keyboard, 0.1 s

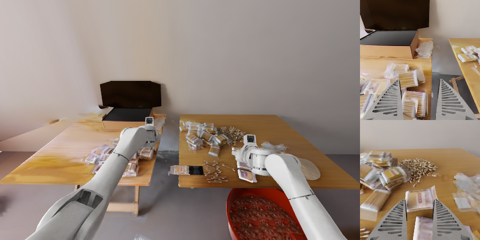R 341 572 625, 18 60 78, 98 -4 -19, 67. L -179 538 739, -14 59 80, 99 6 13, 94. Base. Camera 634, 0 50 87, 100 0 0

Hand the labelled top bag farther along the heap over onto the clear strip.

R> a1 f1 w1 e1 j1 x19 L> d1 w2 q1 z2
